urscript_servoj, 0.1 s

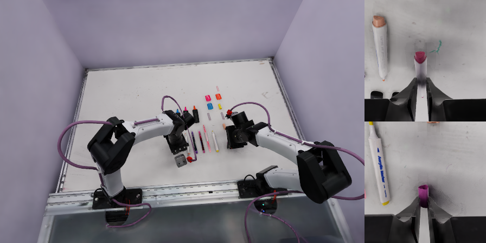R joints 22 71 29 -25 -3 17, 199 -204 18, 33 18 -92, 13 -98 -15, 11. L joints -51 106 69 -52 1 110, 235 54 32, -2 -2 -100, -32 95 -2, 12. Camera -137 27 889, 48 -2 -87, -7 -100 -2
servoj([0.3846, 1.2443, 0.5137, -0.4341, -0.0445, 0.2905]) # right
rq_move(222) # right
servoj([-0.8939, 1.8529, 1.2043, -0.9027, 0.0256, 1.9155]) # left
rq_move(219) # left

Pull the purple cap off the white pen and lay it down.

servoj([0.3780, 1.2558, 0.5064, -0.4405, -0.0360, 0.2819]) # right
rq_move(255) # right
servoj([-0.9106, 1.8756, 1.1554, -0.8538, -0.0115, 1.9076]) # left
rq_move(255) # left
